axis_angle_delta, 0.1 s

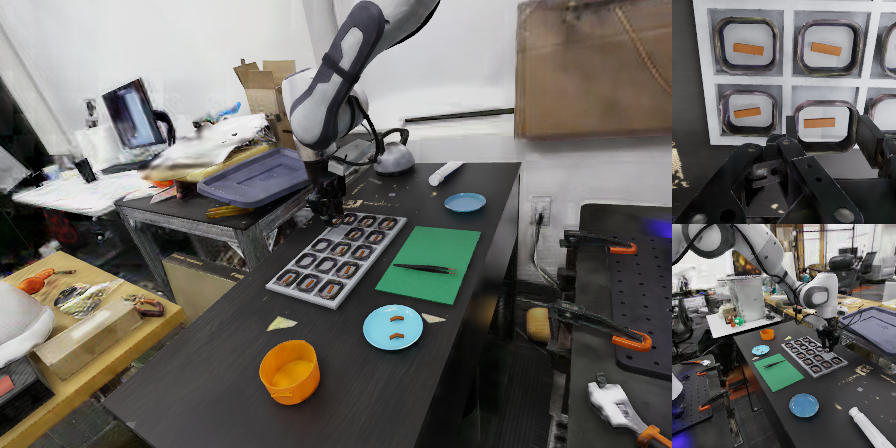R 703 -96 53, 2 -3 -100, 2 100 -3, 48. Camera 225 530 450, 54 -70 -47, -84 -50 -22

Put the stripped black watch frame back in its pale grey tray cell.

position: 0.3 0.2 -2.2; rotation: 0.60 0.56 -0.57 2.5; gripper: 0.8
